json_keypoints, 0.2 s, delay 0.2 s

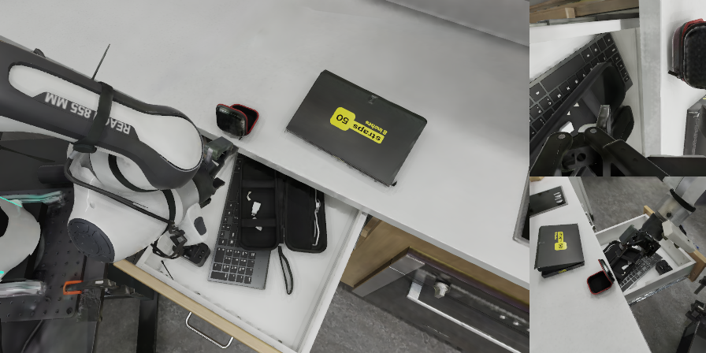R 494 97 27, 42 63 -65, 42 50 76, 77. Camera 557 -244 658, 2 44 -90, 100 -6 -1
{"arm": {"points": [443.1, 21.7, 105.6, 473.9, 72.9, -9.1, 514.2, 121.5, 64.1]}}

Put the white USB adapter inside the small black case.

{"arm": {"points": [480.9, 23.1, 117.9, 484.6, 38.3, -10.6, 540.8, 102.7, 35.3]}}
